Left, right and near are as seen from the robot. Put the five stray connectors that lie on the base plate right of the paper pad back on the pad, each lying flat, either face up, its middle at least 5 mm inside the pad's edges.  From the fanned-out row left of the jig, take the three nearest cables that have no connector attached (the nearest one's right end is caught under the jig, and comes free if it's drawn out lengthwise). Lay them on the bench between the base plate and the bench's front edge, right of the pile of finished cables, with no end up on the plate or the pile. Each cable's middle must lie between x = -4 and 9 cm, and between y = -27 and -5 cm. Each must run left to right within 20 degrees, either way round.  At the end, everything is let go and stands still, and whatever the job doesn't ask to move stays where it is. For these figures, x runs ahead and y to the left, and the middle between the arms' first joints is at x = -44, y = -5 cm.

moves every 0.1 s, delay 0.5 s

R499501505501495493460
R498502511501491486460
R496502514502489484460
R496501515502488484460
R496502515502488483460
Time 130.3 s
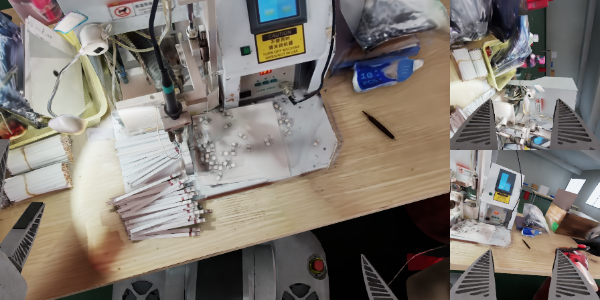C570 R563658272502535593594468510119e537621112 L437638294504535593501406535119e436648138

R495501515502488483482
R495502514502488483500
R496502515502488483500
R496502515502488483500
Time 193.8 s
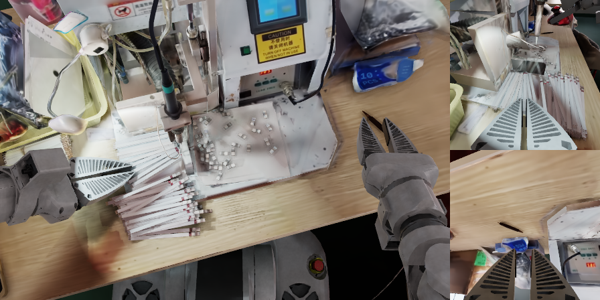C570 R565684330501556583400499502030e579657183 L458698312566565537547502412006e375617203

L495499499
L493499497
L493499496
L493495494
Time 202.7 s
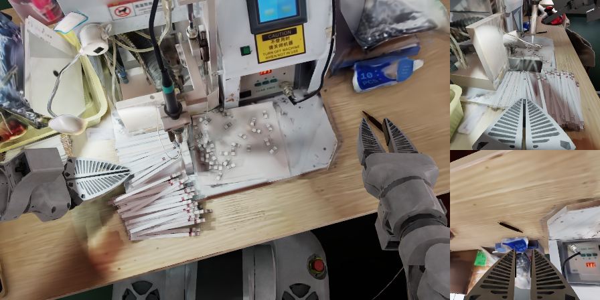C570 R565684330501556583400499502030e579657183 L456698311569565533541502409001e375616205

L495482490
L500476485
L501488488
L500501493
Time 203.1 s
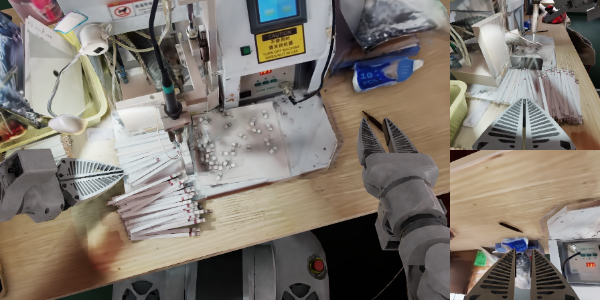C570 R565684330501556583400499502030e579657183 L453697310568566533542502409001e374614203

L500501498
hold
hold
L507487479499502500500
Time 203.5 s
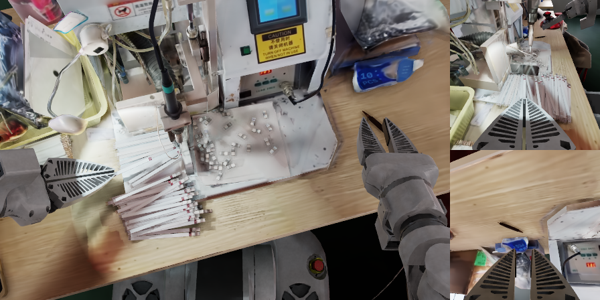C570 R565684330501556583400499502030e579657183 L452689307569565533542502409001e372610200

L512474460499505499500
L525479464498507501500
L538485478498507501500e501503505
L541474494500507500500e504511514
L543469499501507499500
L542465502502506500500
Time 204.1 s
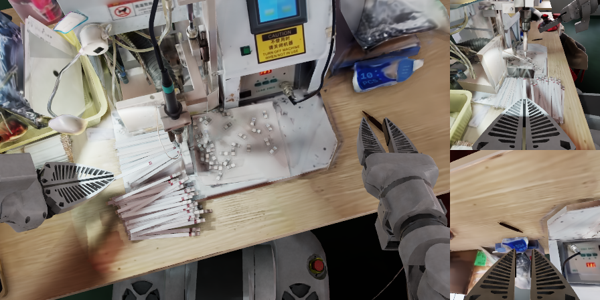C570 R565684330501556583400499502030e579657183 L453683303569564532540503408001e370607198

L542464501502506500500
L536486504502505500500
L531507508503504499500
L528516509502504499500
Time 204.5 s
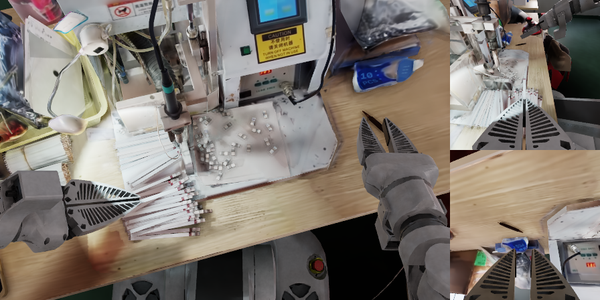C570 R565684330501556583400499502030e579657183 L467677293572566523531499405001e370605198

L519510507501503499500
L520508508502503499500
L524517507501503500500
L528519506501504499500
